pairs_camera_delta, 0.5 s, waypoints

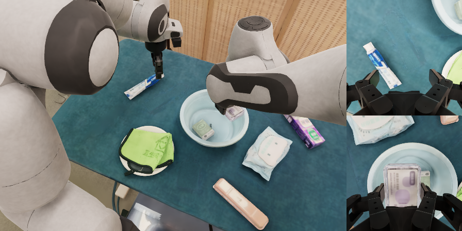R 193 -32 780, 6 51 86, -84 48 -23, 56. L -63 -179 887, -3 56 83, 18 81 -55, 85. Camera 823, 0 -55 -83

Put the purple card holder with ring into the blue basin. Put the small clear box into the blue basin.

R: position x=-19 y=+9 z=+102 rotation rx=-0.7 ry=-1.8 rz=-3.6 grip=-40 | L: position x=-59 y=-34 z=+82 rotation rx=+1.1 ry=-12.7 rz=-22.0 grip=-1
